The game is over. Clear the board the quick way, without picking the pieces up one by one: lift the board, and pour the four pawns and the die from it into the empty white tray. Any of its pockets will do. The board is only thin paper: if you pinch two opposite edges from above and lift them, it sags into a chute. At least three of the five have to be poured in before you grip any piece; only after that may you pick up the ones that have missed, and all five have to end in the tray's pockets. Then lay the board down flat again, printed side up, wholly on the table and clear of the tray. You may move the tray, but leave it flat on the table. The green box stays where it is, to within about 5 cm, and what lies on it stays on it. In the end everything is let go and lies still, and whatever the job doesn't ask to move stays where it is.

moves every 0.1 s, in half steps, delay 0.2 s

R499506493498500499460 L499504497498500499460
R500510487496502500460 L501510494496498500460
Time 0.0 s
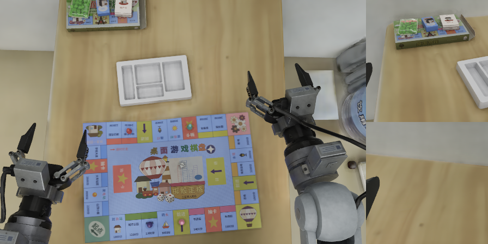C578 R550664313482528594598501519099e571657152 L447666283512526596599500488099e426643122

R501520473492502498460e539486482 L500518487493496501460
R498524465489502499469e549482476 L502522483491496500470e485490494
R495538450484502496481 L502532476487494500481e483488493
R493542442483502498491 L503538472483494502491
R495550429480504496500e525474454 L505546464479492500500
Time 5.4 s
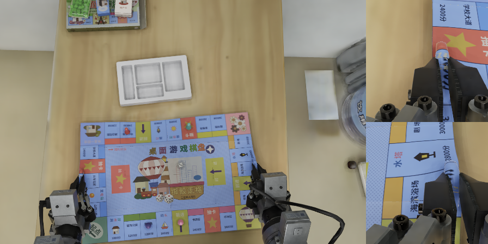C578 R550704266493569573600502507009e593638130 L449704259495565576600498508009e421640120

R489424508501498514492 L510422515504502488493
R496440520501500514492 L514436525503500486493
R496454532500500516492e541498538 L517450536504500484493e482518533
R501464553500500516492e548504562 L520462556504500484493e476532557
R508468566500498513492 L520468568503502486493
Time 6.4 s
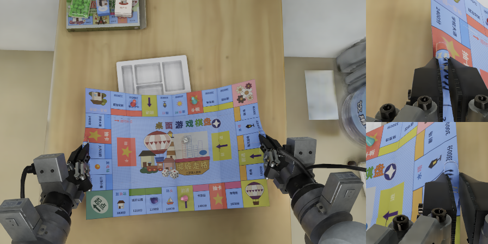C578 R549682281475567570596528507009e607638146 L457681276512564576596473507009e415648136

R491476518497500510492e530488537 L516478520498502490493e479506539
R488464518498500508492e537482540 L515466522498500490493e467502546
R485468508497498505492 L512466516498500495493
R477464506496498507492 L523462512499502493493
R477464508496500507492e520490538 L522460514498502490493e486506543
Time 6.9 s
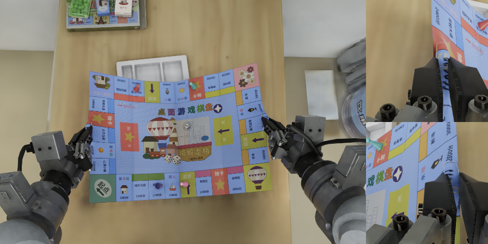C578 R549677288471567569594534506009e613637157 L459677283516564575594466509009e411652148

R474462511496500507492e528484545 L521460516498500492493e473500551
R474468506497498505492 L519464515497500496492
R476472507498498504492 L525468513498502495493
R477478506496500503492e522484539 L523472512e477496542
R479482505e535470537 L516480509499500497493e460484537
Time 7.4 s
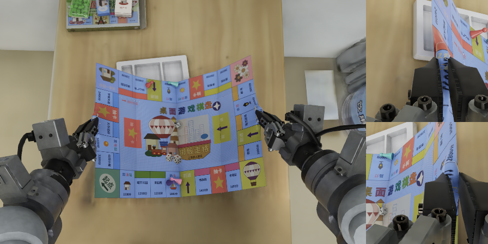C578 R544669290467569565592540504009e617636166 L464669286521566572591460510009e410654159

R487488502500498500492 L511486506
R490494497 L507490504
R492496498e511488506 L506494501e486492506
R495498497e512488504 L504496500e486492504
R495498497 L502496501
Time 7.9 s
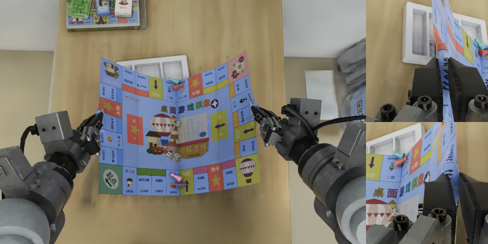C578 R541666291466569564591541503009e620633172 L466667288522567571590459511009e406653165

R493498496 L504496500
R493498496 L504496500
R495498497 L504496500
L502496501
hold
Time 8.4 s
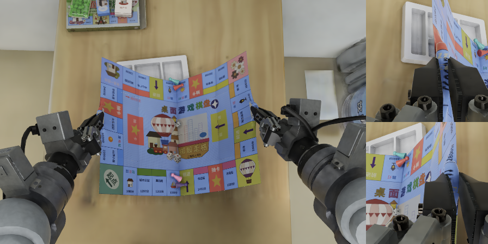C578 R541666291466569564591541504009e621632173 L466667288522567571590459510009e404652166

hold
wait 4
R498498504495498502492 L498498504496502498493
R497496510492498502492 L498494508495502497493
R500488525489500499492e518480564 L489492521489500499493e468482560
R497486528485502499492e518472585 L490492527483500498493e459476585
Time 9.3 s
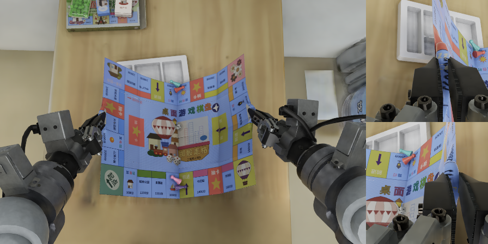C578 R540666290464570561590543504009e621632175 L467666288524567570590458510009e404652169

R501480537482502495492 L480488537481500501493
R498482538480500496492 L486490538479500500493
R496480541483500498492e499472590 L488490539482498499493e477468590
R499484540485500499492e507458583 L491492534482498499493e465454583
R507490533487500495492 L485496528485498503493
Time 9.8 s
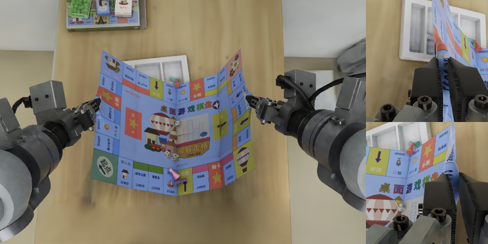C578 R538663295465579550591542497009e622630192 L465663293526576559590458515009e400649186

R506490531488502496492 L492496528487498500493
R501490528489502499492e503464554 L496498525487500500493e475458550
R502490526489500499492e509452550 L494498524488500501493e466446550
R509492525490500497492 L488498523490498502493
R507494522490500497492 L495500518491500500493
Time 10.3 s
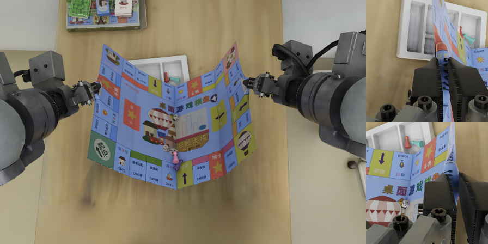C578 R536660302465585539591541492009e622622208 L466661299527583548589459521009e395640203

R501494519492500498492e503464533 L496502516491500500493e479460530
R501494519494500499492e509456530 L497502514491500500493e471452528
R508496518495502497492 L489500517493498501493
R505496516494502499492 L494500515494498499493
R500496516494500499492e502466526 L495502513492500498493e483462523
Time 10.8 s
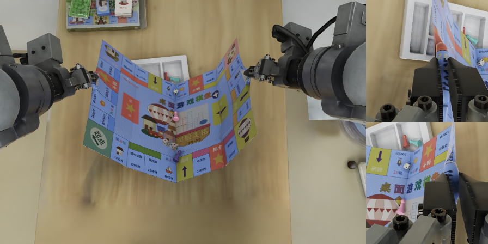C578 R537659306466589531591539489009e622613218 L464660304527587541589462524009e390629212

R502494517494500499492e506456526 L498502512492500498493e478452524
R509496516495500497492 L487500516495498502493
R507496517496500498492 L495502513493500501493
R501496514496500500492e500468521 L496502512494500499493e490464519
R500496513496500500492e502460522 L498502512494500499493e483454518
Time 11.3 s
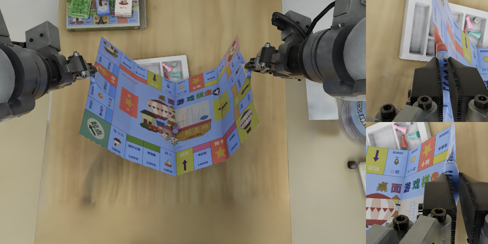C578 R537658309466590526592538487009e622608223 L464659307527589537589462526009e387623216

R509496514495500497492 L489502512
R505498512 L494502511496500500493
R502496513497500501492 L498502508494500499493e491466513
R502496510496500500492e501470514 L500502509e486458513
R503496511e503464515 L491500509497500501493
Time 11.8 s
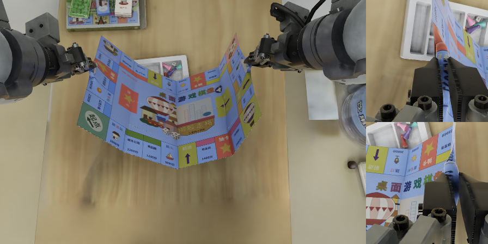C578 R537658311466592521592537486009e621602227 L464659309528591531589463527009e386616221

R506496510 L493502505
R508498506 L495502504e490472506
R504496505 L498502504e488466505
R503496504 L494500503
R503496504e503484504 L496502503
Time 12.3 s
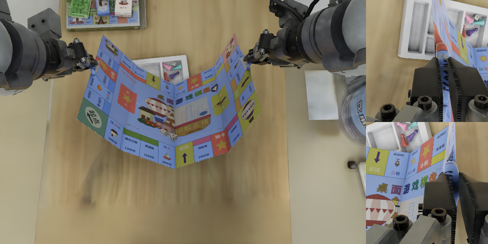C578 R536658312466592520592537485009e621598229 L464659310529591529589463527009e384609223

R503496504e503484504 L497502501
R505498503
hold
hold
hold
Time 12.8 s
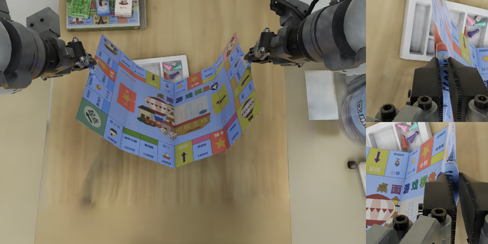C578 R537658313466592520592537485009e622596230 L463659310528591530589464527009e383607223

hold
hold
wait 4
R501496494 L498498495
R505492487501498498492 L496494486
R507488474508496498492 L496488473508500502493
